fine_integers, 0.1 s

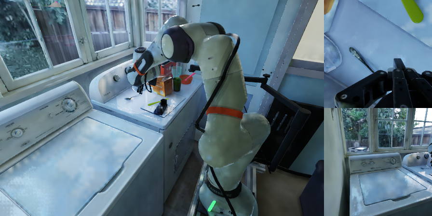R 604 -425 98, 25 -28 -93, -29 89 -35, 0. Camera 43 437 647, 35 -76 -55, -91 -42 0
60388,-42504,9776,-4895,28593,-4842,38

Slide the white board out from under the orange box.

60313,-41927,8913,-5020,28956,-4476,84
